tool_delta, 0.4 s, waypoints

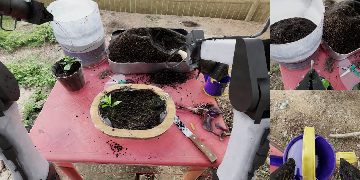R 346 439 515, 78 56 30, 46 -18 -87, 56. L -305 240 583, 39 55 74, 89 -2 -45, 2. Camera 574, -1 73 68, 100 1 0

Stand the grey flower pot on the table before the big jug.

R494491502505498500499 L489492513501500501498
